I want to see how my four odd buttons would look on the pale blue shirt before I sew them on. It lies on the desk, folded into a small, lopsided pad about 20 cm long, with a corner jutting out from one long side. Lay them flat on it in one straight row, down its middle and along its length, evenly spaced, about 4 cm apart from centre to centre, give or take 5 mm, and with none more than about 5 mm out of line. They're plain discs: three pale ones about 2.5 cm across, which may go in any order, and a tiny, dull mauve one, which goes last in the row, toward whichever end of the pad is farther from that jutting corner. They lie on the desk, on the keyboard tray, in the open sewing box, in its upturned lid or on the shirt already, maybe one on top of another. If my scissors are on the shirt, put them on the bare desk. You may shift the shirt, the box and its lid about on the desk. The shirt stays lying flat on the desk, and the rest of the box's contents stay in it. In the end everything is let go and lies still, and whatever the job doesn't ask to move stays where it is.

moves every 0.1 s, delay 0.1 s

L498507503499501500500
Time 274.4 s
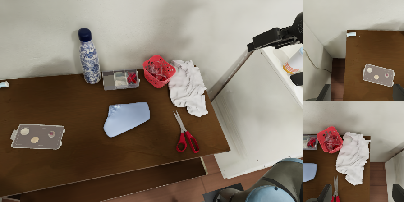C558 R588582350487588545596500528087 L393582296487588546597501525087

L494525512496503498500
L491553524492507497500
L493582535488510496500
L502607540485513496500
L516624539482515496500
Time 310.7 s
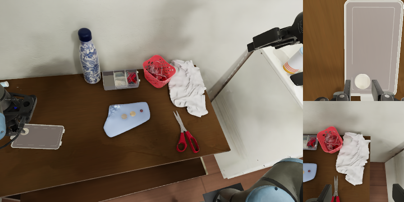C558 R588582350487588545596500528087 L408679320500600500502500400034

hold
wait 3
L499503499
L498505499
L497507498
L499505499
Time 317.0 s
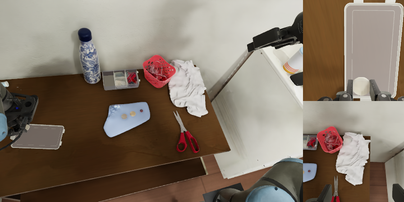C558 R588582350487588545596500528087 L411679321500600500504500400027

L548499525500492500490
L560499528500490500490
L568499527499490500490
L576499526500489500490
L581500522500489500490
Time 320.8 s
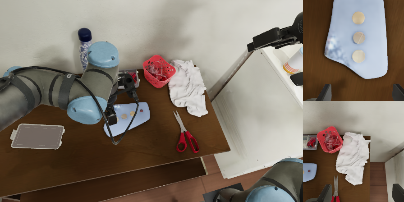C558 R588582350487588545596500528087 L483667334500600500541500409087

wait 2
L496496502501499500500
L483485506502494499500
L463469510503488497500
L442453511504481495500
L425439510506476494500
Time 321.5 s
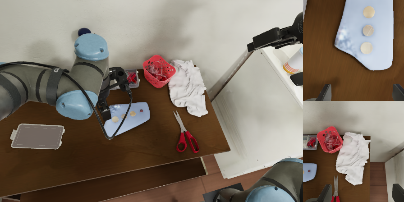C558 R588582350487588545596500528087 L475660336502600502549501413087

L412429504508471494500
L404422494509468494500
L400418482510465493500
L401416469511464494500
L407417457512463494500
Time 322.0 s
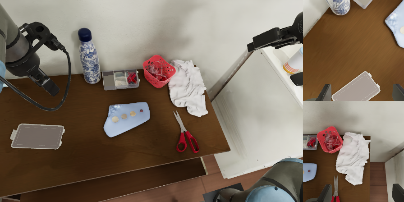C558 R588582350487588545596500528087 L434627335508598517584503446087

L418422448513464496500
L431429443513465496500
L445437441512468498500
L459447443510471498500
L471455450509474499500
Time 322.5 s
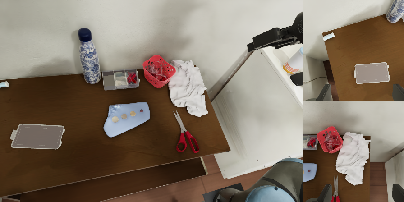C558 R588582350487588545596500528087 L400595311499592538600502498087

L481465459508478500500
L489475469506484500500
L495485481504491500500
L499494492502496500500
L500498498
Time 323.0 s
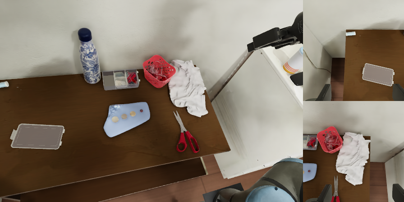C558 R588582350487588545596500528087 L393582296488588545597501525087

hold
hold
hold
hold
hold
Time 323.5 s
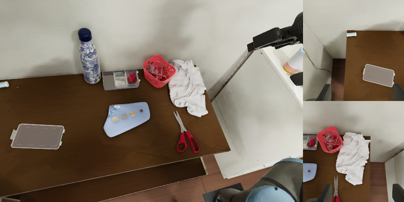C558 R588582350487588545596500528087 L393581296487588546597501525087

hold
hold
hold
hold
hold
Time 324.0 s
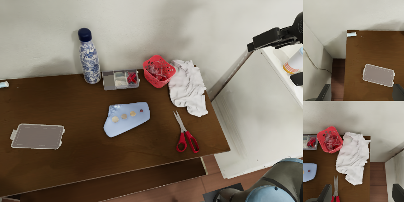C558 R588582350487588545596500528087 L393582296487588546597501525087

hold
hold
hold
hold
hold
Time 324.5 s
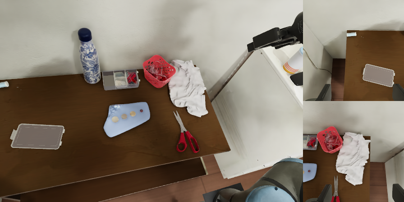C558 R588582350487588545596500528087 L393582296487588546597501525087

done
